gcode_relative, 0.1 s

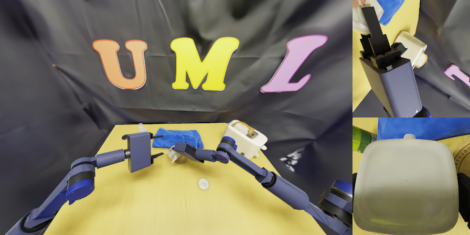R 696 -7 117, 50 59 -64, -2 -73 -68, 57. L 653 78 234, 53 -76 -37, 58 0 82, 82. Base. Camera 359 -1 651, 78 0 -63, 0 -100 0

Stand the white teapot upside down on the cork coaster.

T1 G91 G1 X1.1 Y-2.1 Z-9.2 A-6.6 B-3.2 C4.5 S43.4
T2 G91 G1 X0.0 Y0.0 Z0.0 A0.0 B0.0 C0.0 S82.0
